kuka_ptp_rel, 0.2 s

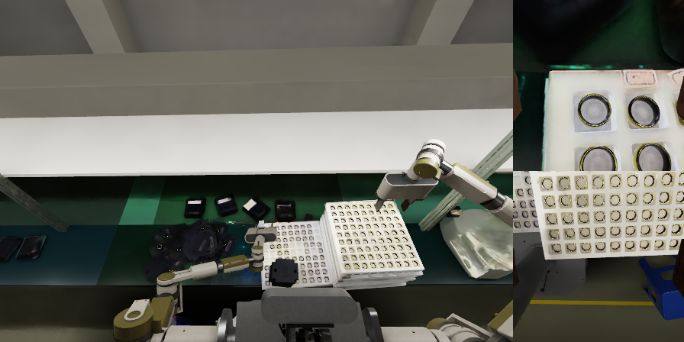R joints 28 39 -103 -67 -107 -125, 423 -370 528, 0 0 -100, 1 -100 0, 84. L joints 48 81 -70 4 56 -96, 587 77 52, 71 -9 -70, -1 -99 11, 83. Camera -48 70 1342, 62 3 -79, 1 -100 -3

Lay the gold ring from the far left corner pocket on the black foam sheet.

L: PTP_REL {A1 0.05, A2 -0.55, A3 -0.08, A4 0.18, A5 -1.25, A6 -0.81}
L: GRIP(42.5)
